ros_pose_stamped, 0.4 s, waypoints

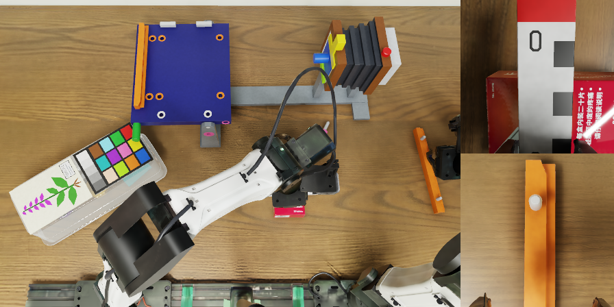R 303 -450 72, 50 3 -87, 7 -100 0, 43. L 222 -110 76, 4 -30 -95, -100 -3 -3, 22. Camera 22 31 890, 33 -1 -94, 0 -100 1
right_pose: {position: {x: 0.3031, y: -0.4501, z: 0.0723}, orientation: {x: -0.965, y: -0.035, z: -0.258, w: 0.008}}
right_gripper: {position: 0.0430}
left_pose: {position: {x: 0.2225, y: -0.1103, z: 0.0760}, orientation: {x: 0.708, y: -0.689, z: 0.120, w: 0.093}}
left_gripper: {position: 0.0216}

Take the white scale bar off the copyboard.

right_pose: {position: {x: 0.3031, y: -0.4501, z: 0.0724}, orientation: {x: -0.965, y: -0.035, z: -0.258, w: 0.008}}
right_gripper: {position: 0.0436}
left_pose: {position: {x: 0.2151, y: -0.1045, z: 0.0505}, orientation: {x: 0.712, y: -0.691, z: 0.092, w: 0.086}}
left_gripper: {position: 0.0104}
